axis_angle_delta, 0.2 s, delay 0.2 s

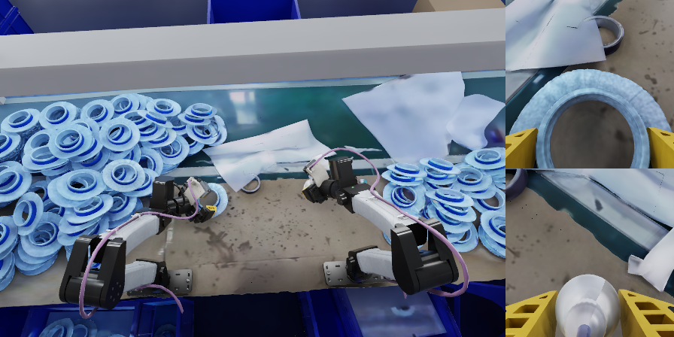R 285 -202 69, 49 40 -78, 63 -78 0, 42. L 258 163 66, 42 -67 -61, -85 -53 1, 78. Camera -117 0 956, 48 0 -88, -5 -100 -2

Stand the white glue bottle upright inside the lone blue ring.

right position: 0.0 0.1 0.4; rotation: 0.76 -0.20 0.62 1.0; gripper: 3.6
left position: -0.6 0.0 0.5; rotation: -0.23 -0.11 -0.97 1.7; gripper: 6.7
